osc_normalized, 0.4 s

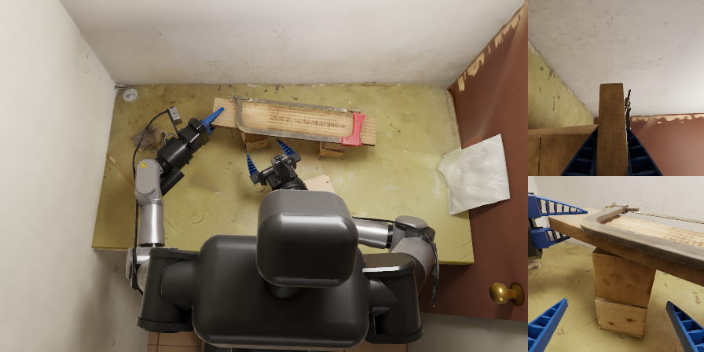R 411 48 127, 84 50 -20, 51 -86 0, 100. L 509 182 174, 77 -64 -1, 0 -3 100, 21. Camera -27 28 1275, 30 1 -96, 4 -100 0

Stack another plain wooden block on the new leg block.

[-0.024, -0.007, 0.000, 0.004, -0.009, 0.017, -1.00, -0.001, 0.005, -0.003, -0.001, 0.004, 0.004, 1.00]
